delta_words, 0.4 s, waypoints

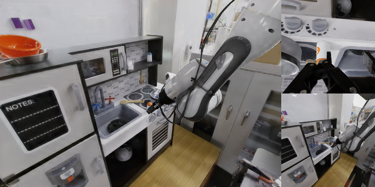R 46 408 572, -48 79 39, -63 0 -77, 61. Camera 732, -2 48 88, 100 4 0

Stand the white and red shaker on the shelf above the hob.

R right 17 up 11 away 23 tipaway 3 ccw 2 tipleft 4 close 1
